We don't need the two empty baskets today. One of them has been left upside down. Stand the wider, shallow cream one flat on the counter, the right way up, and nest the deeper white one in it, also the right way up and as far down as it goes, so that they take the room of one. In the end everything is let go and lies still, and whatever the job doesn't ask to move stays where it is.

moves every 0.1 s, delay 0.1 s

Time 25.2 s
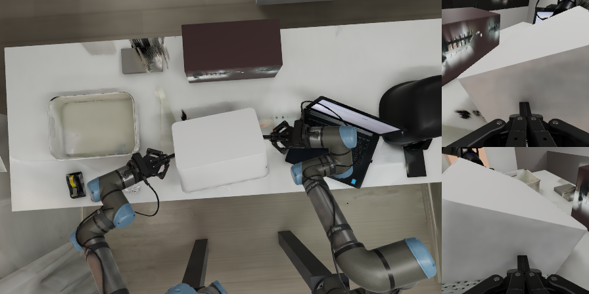C588 R541841272411546504515521597000 L458841255580546538551479417000

R496488498481509502500 L503489500482490491500
R496488498480510502500 L502490501482490491500
R497488498480510502500 L503491501482490491500
R496490498480510502500 L503492501483490492500
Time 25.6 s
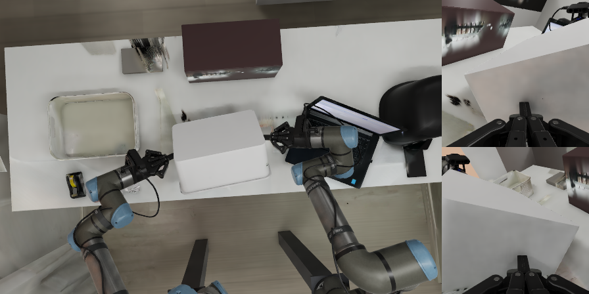C588 R541839272411546504525542587000 L458838255581545538557458429000

R496491498481509502500 L503493501482490492500
R497491499481509501500 L503494501482490492500
R497492499481509501500 L503495501482490491500
R497493499480510501500 L503496501482490491500
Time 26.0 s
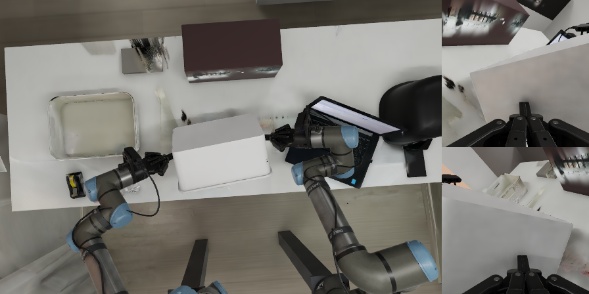C588 R541837272411546504536564568000 L458836255580546538560436451000

R497495499480510502500 L503496502483490491500
R497495499481510502500 L502497502483490491500
R497496499481509502500 L502498501483490491500
R498499499480509501500 L502499501482490491500
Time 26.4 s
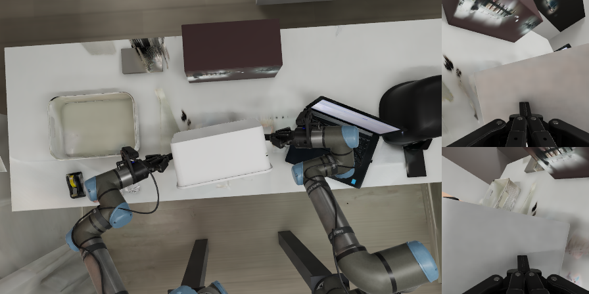C588 R540836272411546504543579545000 L458836255580546538557421475000

R498500499480509501500 L502500501482490491500
R498500498481509501500 L502501501483491491500
R498500498483508502500 L502502500484492492500
R498501498487506502500 L502501500488494494500
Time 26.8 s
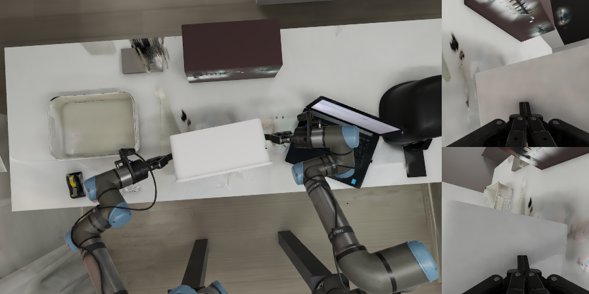C588 R541836272411546504546587519000 L458836255581546538549413499000

R497500498493503501500 L502500501494496497500
R498499499 L503499501
R498499499 L503499501
R497497499 L503498500
